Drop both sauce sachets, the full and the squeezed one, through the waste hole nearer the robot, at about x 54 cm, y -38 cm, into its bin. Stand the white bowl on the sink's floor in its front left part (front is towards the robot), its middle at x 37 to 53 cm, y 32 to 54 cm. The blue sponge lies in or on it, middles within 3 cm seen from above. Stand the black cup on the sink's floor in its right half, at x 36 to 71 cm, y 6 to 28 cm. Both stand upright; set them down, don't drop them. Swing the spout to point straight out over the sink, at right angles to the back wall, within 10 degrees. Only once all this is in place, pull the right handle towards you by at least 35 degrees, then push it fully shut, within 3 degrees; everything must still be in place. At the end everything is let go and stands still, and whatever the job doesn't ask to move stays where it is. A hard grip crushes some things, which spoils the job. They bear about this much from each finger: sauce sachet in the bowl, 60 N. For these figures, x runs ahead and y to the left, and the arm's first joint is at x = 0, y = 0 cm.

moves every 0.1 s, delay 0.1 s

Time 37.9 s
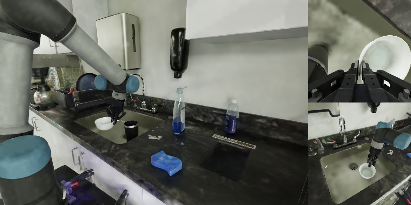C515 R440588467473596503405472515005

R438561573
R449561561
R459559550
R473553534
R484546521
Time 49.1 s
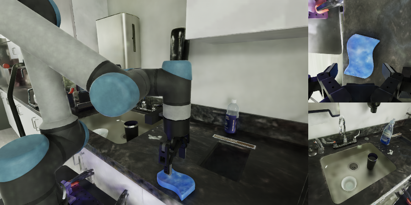C515 R520575350500600500559500581084

R499541503500493501500
R498535502500496501500
R498529502
R498521501
R498514501
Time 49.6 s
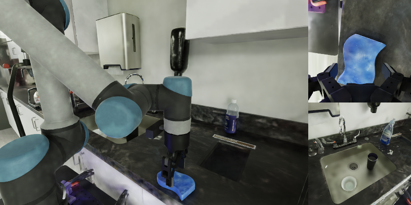C515 R521586350500600500552500586084

R498510501500499500460
R498508501500499500460
R498506501500499500460
R498505501
R498503501500500501460
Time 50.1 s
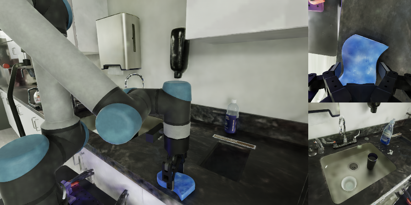C515 R521589350500600500551500586065

R498502501500500501460
R499491501500500501460
R499479501500500501460
R500470501500500500460
R501463500
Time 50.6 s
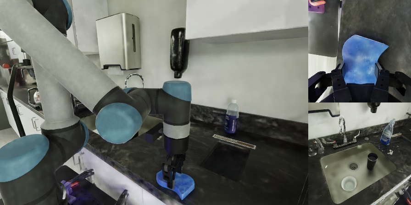C515 R520589350499600500551500586051

R501469500
R501477500
R501485500
R502491500
R502494499
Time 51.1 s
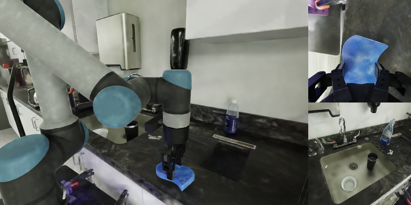C515 R520581351499600500551500586051

R502496499
R501497499
R501499500
hold
hold
